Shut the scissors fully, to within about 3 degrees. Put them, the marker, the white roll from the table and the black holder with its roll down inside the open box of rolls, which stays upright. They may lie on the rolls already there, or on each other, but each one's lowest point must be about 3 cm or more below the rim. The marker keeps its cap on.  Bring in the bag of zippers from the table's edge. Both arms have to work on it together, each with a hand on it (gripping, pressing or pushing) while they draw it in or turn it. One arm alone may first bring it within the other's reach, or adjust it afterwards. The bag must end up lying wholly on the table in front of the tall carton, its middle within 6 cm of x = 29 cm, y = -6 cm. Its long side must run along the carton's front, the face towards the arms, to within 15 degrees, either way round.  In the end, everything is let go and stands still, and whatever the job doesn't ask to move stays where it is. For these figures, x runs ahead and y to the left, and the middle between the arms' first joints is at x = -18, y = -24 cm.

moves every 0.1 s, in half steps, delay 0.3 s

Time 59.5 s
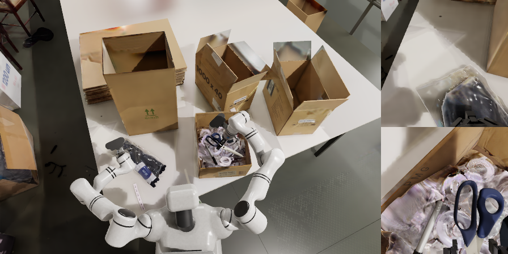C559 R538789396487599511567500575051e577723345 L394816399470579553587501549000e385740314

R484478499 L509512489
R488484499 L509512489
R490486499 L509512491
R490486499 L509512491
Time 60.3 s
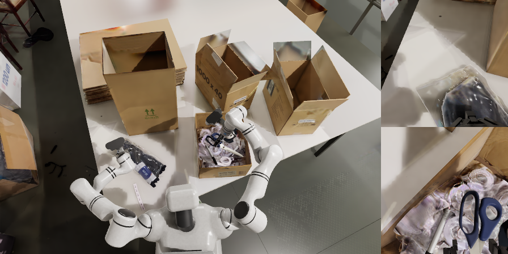C559 R534782396487599511567500575051e574718347 L394816399470579553587501548000e385740314

L509512491
L509512491
L509512491
L509512491
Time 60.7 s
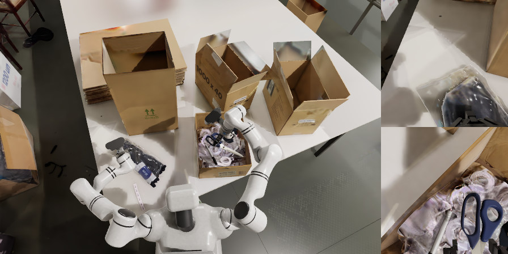C559 R533781396487598511567500574051e572717347 L394816399470579553587501549000e385740314

L509512491
L509512491
L509512491
L509512491
L509512491
L509512491
L509512491
L509512491
R479482491500504502500 L509512491
R455464481498508504500 L509512491
R443454478498506504500 L509512491
R459468483498504502500 L509512491
R455482481498508502494 L509512491
R443488476496514504494 L509512491
R432486472496510506500 L509512491
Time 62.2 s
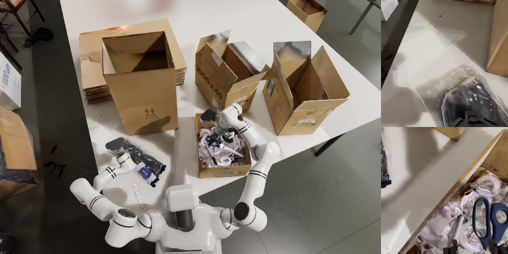C559 R524773392485598510571503570051e568714349 L394816399470579553587501549000e385740314

R432498472496512506495 L509512491
R434512472496514506500 L509512491
R434524472495514508493 L509512491
R436530474495514508495 L509512491
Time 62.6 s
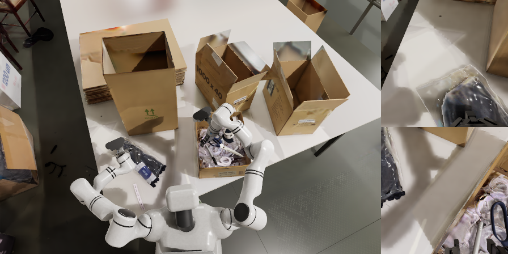C559 R512771387483598509579509560044e563714350 L394816399470579553587501549000e385740314

R440532474494512506500 L509512491
R440532474494514506494 L509512491
R436532474496514506494 L509512491
R438532474496514506500 L509512491
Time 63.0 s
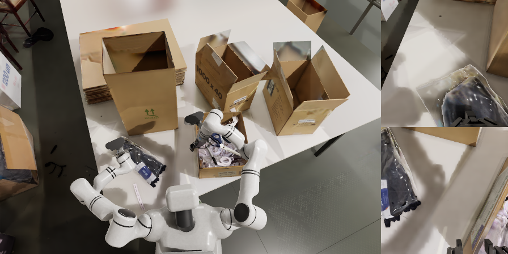C559 R499777382479598507585515550038e557718352 L394816399470579553587501549000e385740314

R438532474496514506494 L509512491
R438532474495514508495 L509512491
R436532472495514508500 L509512491
R436532472496514506494 L509512491
